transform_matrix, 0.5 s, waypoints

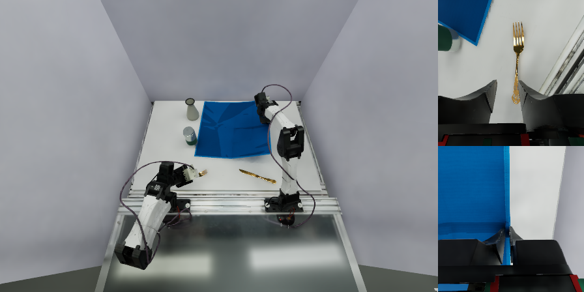R 498 -275 106, 44 -41 -80, -9 -90 42, 9. L 152 232 73, 51 -50 -70, -85 -39 -35, 43. Camera -181 43 972, 50 0 -86, 0 -100 0
right matrix: 0.892 -0.087 0.444 0.498 0.117 -0.903 -0.413 -0.275 0.437 0.420 -0.795 0.106; gripper: 0.009
left matrix: 0.099 -0.852 0.514 0.152 -0.772 -0.392 -0.501 0.232 0.628 -0.347 -0.696 0.073; gripper: 0.043

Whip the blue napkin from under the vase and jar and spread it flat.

right matrix: 0.887 -0.119 0.445 0.500 0.117 -0.876 -0.467 -0.288 0.446 0.467 -0.764 0.110; gripper: 0.000
left matrix: 0.099 -0.852 0.513 0.152 -0.771 -0.391 -0.502 0.232 0.629 -0.347 -0.696 0.073; gripper: 0.044
